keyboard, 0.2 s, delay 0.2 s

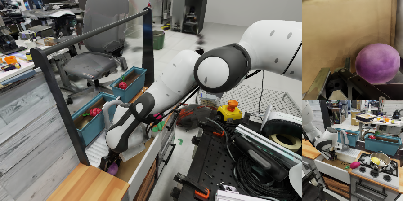R -187 768 474, -27 93 -26, -55 -37 -75, 79. Camera 695, 0 60 80, 100 0 0

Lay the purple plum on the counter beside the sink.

> a1 f1 w1 i1 x61
